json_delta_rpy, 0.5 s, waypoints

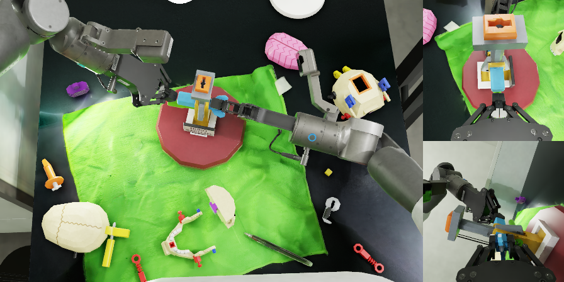R 428 2 96, 29 96 4, 33 -6 -94, 18. L 443 80 95, -19 -68 -71, -96 26 0, 0. Camera 105 19 891, 30 -1 -95, -3 -100 0

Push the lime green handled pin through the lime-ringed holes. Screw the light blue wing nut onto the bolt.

{"right": {"position": {"x": -0.8, "y": 0.3, "z": -0.1}, "rotation": {"roll": 1.4, "pitch": 6.4, "yaw": 0.7}, "grip": 0.00}, "left": {"position": {"x": 1.0, "y": 0.0, "z": 0.4}, "rotation": {"roll": -0.1, "pitch": -0.1, "yaw": 0.0}}}
